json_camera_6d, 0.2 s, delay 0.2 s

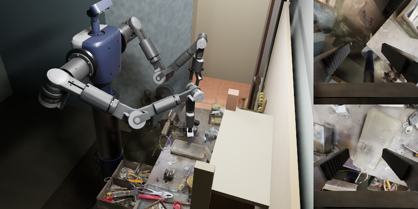R 180 188 1615, 3 80 59, 1 59 -80, 75. L 249 -146 1945, -8 77 63, 38 61 -70, 74. Camera 1161, 0 -83 -56
{"right": {"position": [0.180, 0.188, 1.615], "rotation": [0.999, -0.031, -0.009, 0.011, 0.594, -0.805], "gripper": 0.075}, "left": {"position": [0.249, -0.146, 1.945], "rotation": [0.920, -0.184, 0.346, 0.383, 0.607, -0.696], "gripper": 0.074}}

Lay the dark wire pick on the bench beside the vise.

{"right": {"position": [0.182, 0.187, 1.618], "rotation": [0.999, -0.036, -0.002, 0.019, 0.573, -0.819], "gripper": 0.075}, "left": {"position": [0.250, -0.145, 1.945], "rotation": [0.920, -0.185, 0.346, 0.383, 0.607, -0.696], "gripper": 0.074}}
